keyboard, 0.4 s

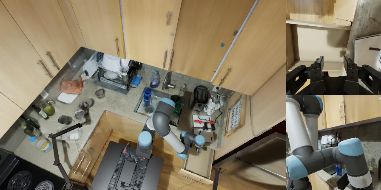R 509 1560 433, 21 97 8, 24 -13 96, 42. Camera 1876, 0 84 54, 100 0 0

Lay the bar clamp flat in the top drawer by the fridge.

> d40 f15 w100 k3 q4 j5
